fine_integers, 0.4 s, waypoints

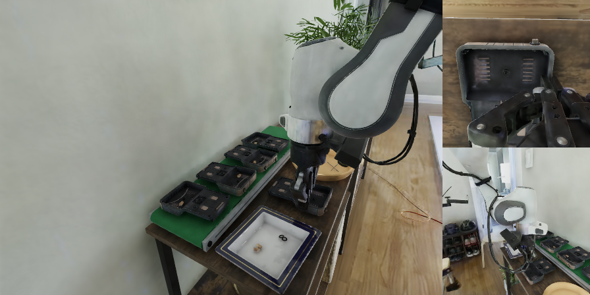R 505 -4 25, 0 0 -100, 0 100 0, 5. Camera 380 463 390, 55 -73 -42, -82 -57 -7
50479,-385,2519,14,-31403,14,528

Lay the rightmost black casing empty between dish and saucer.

50250,-294,3529,25,-31389,-8,6408
